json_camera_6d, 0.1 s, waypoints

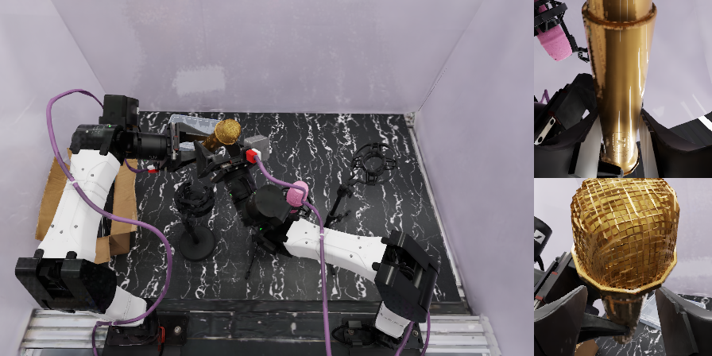R -116 -79 656, -40 -91 11, 78 -28 55, 64. L -131 -70 681, 86 3 51, -8 -98 20, 33. Camera 899, 1 -53 -85
{"right": {"position": [-0.116, -0.079, 0.656], "rotation": [0.473, -0.311, -0.824, 0.783, -0.281, 0.555], "gripper": 0.064}, "left": {"position": [-0.131, -0.070, 0.681], "rotation": [-0.507, 0.211, 0.835, -0.085, -0.977, 0.195], "gripper": 0.033}}

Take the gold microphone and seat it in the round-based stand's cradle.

{"right": {"position": [-0.114, -0.080, 0.654], "rotation": [0.480, -0.306, -0.822, 0.781, -0.278, 0.560], "gripper": 0.046}, "left": {"position": [-0.130, -0.069, 0.681], "rotation": [-0.505, 0.216, 0.836, -0.091, -0.976, 0.197], "gripper": 0.000}}
